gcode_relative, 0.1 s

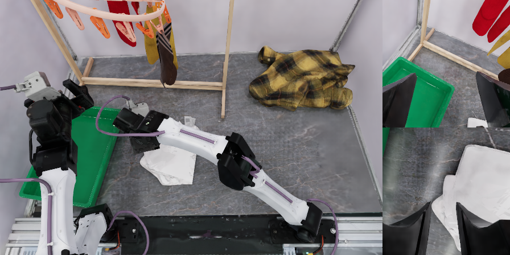R 269 204 57, 41 26 -87, 31 -94 -13, 36. L 318 377 300, 96 25 -13, 28 -92 29, 84. Camera -173 1 946, 50 4 -86, 1 -100 -4

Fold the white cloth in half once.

T1 G91 G1 X-1.6 Y-10.9 Z18.6 A0.0 B0.0 C0.0 S35.6
